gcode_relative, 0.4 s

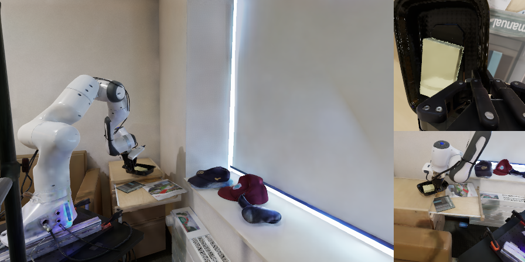R 617 219 58, 34 2 -94, -94 -4 -35, 10. Camera -377 -814 531, 88 45 -13, 46 -89 1

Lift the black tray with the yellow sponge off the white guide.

G91 G1 X11.5 Y93.0 Z-1.6 A0.0 B-0.1 C-1.4 S0.5
